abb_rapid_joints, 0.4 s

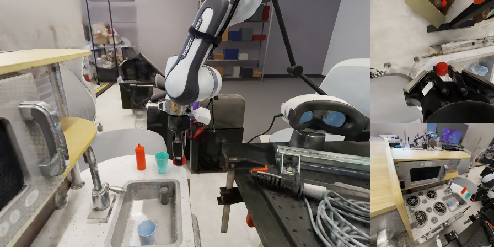R joints -39 50 5 -110 4 155 -33, 487 -306 58, -1 14 -99, 11 99 13, 40. Camera 478 283 447, -2 -92 -39, -100 2 0
MoveAbsJ [-39.1,50.0,5.0,-109.5,3.9,155.4,-33.0], vmax, fine, tool0;
g_MoveTo 39.6;

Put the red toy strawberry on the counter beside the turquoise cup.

MoveAbsJ [-40.8,57.4,6.7,-102.1,3.6,154.2,-36.4], vmax, fine, tool0;
g_MoveTo 0.6;
